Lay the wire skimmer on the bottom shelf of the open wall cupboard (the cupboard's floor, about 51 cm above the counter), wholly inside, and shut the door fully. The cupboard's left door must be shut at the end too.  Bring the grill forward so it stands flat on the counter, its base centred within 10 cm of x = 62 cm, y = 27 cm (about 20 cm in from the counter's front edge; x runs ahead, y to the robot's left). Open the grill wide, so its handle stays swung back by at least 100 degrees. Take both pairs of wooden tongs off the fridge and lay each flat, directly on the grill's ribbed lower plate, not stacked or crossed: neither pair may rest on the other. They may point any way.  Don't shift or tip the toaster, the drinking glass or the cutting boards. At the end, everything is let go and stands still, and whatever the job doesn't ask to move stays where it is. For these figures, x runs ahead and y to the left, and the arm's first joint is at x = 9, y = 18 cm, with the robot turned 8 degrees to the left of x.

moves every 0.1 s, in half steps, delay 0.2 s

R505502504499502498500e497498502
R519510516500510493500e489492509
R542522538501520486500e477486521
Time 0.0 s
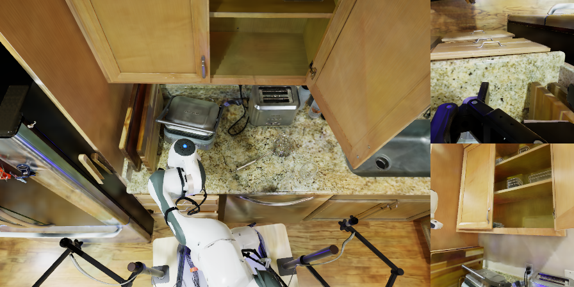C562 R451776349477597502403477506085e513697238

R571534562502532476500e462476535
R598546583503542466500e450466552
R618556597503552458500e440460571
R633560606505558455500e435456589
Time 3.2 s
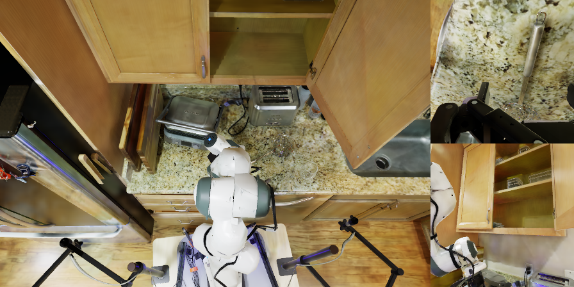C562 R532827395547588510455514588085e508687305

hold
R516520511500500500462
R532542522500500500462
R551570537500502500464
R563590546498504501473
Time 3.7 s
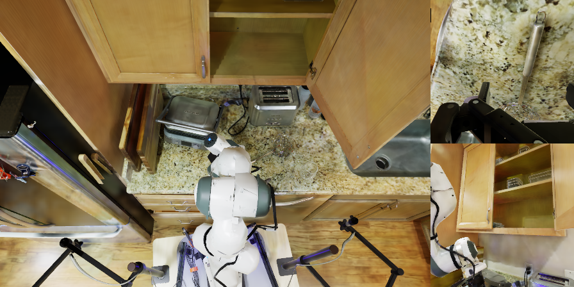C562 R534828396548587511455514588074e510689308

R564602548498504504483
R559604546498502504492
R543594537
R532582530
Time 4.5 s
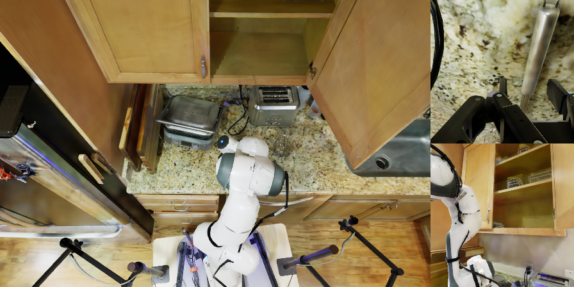C562 R546852404547588510456514589047e524701329

R506506506
R505498504
R505496501
R504498500
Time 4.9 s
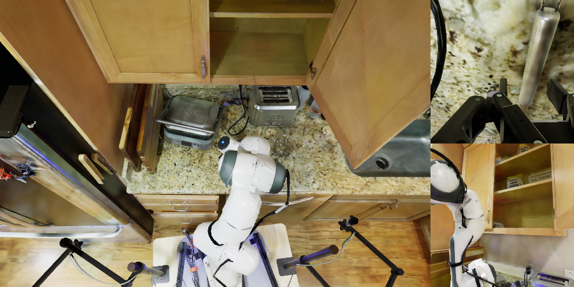C562 R547853405547588510456514589047e525703331

R503498498501500497460
R502498499499500498460
R500498500499500498460
R500496500499500498465
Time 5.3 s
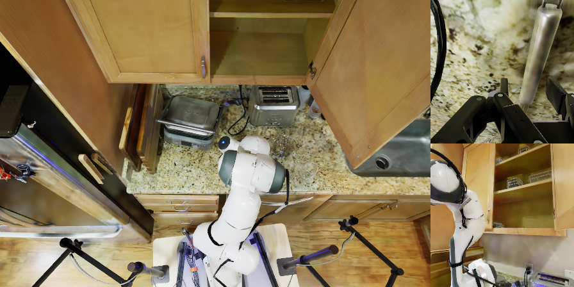C562 R547854405547588510456514589036e525704331

R501496497500502500474
R501498497500502500483
R502472496500502500483
R501444497500502500483
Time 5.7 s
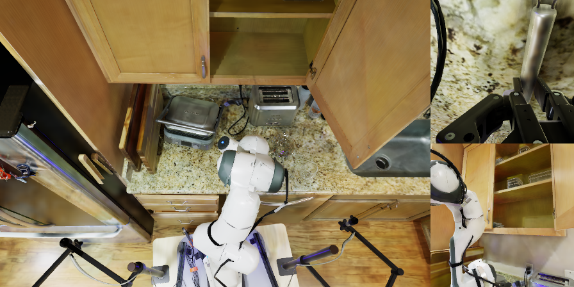C562 R547854405547587510455514588018e524703331

R499408491500496500490
R497380483499490498490
R491350459498478497490
R489334436496468498490
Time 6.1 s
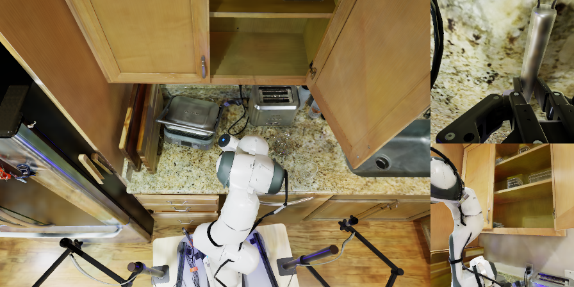C562 R547844407547588511455513588018e520698323

R491322416495458496490
R496318404495450496490
R498320396496444493490
R497322392495438491490
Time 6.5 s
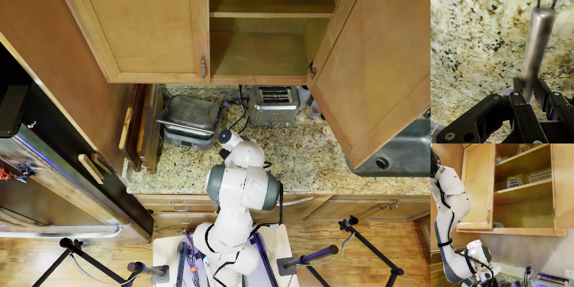C562 R545820402543588519439513578018e510688302

R501326390497432490490
R497328392495426491490
R491330393496418493490
R487334391494416494490e516582223
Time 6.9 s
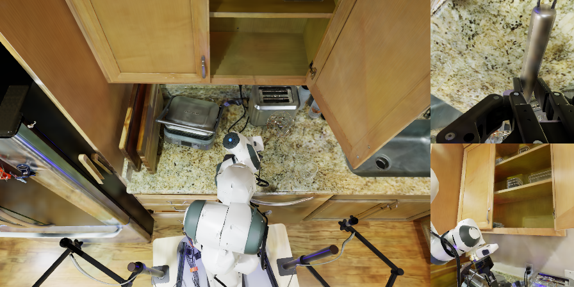C562 R547795391538588530418517555018e501686271

R486334396494412494490
R485336406495412496490
R490338429498412492490
R499338452499412491490
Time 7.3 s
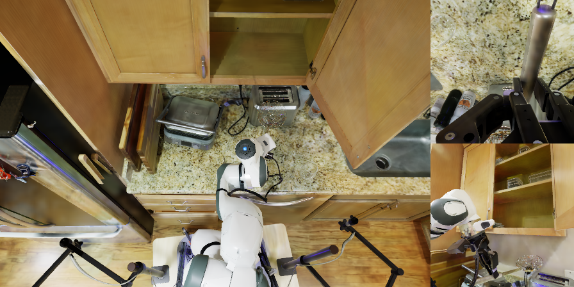C562 R548770378525588541403520517018e506696241

R517336485503414486490
R531336512504414484490
R544342541506418480490
R552346562508422479490
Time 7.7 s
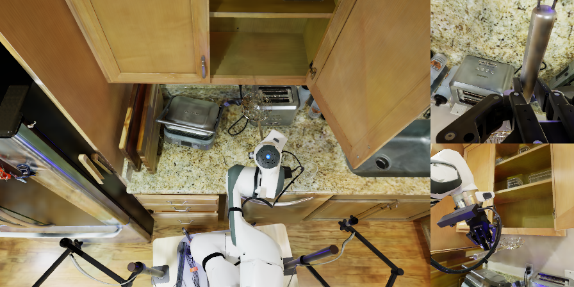C562 R551747376511585552406526477018e518706228

R554356573508428479490
R555364579507434477490
R548384571504444479490
R540400562503454482490e560470579
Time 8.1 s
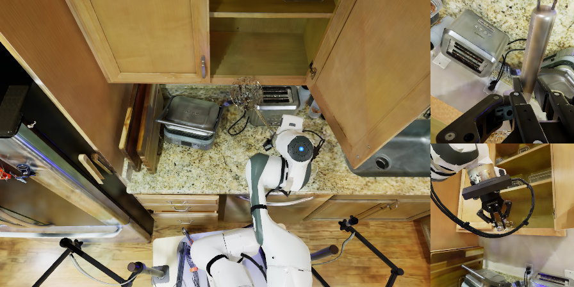C562 R557729384500581559420536451018e531707231

R527430540501470486490e534478556
R514454522499482491490
R507472508498490492490
R505480501499494494490
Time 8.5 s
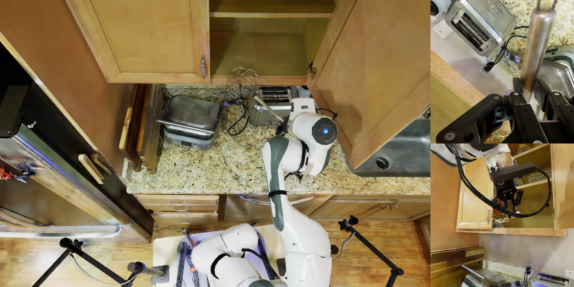C562 R562719391494579560432541439018e540705239

R504482500499494494490
R504482500499494494490
R502484499500496496490
R498486501
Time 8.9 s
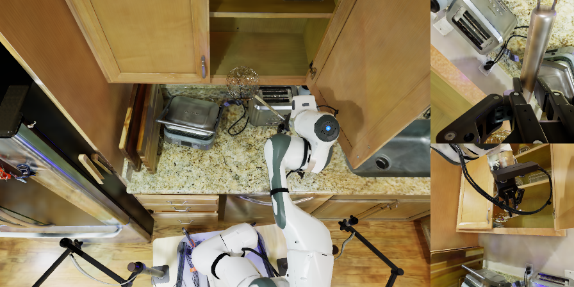C562 R563718391494580560434542438018e540704241

R496492500
R496496500
hold
hold
